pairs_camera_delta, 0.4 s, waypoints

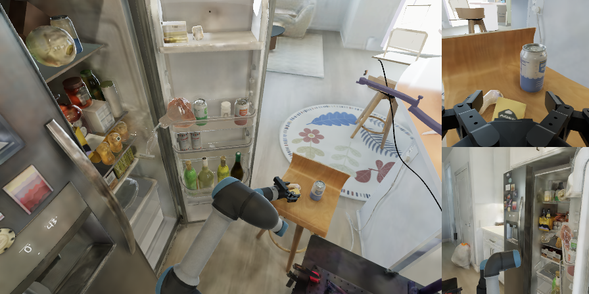R 411 240 1352, 85 -4 53, 43 62 -65, 84. Camera 1797, 0 -72 -69

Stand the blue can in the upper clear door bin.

position x=+86 y=-34 z=-24 rotation rx=-7.4 ry=-3.3 rz=+19.2
